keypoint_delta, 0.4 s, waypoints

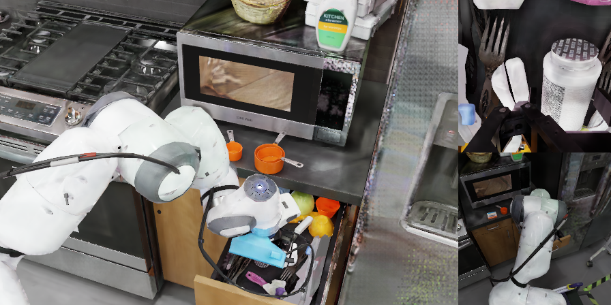R 108 1080 874, 12 95 29, -93 0 37, 65. Camera 981, 0 65 76, 100 0 0

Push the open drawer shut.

R481413436503501497495500501
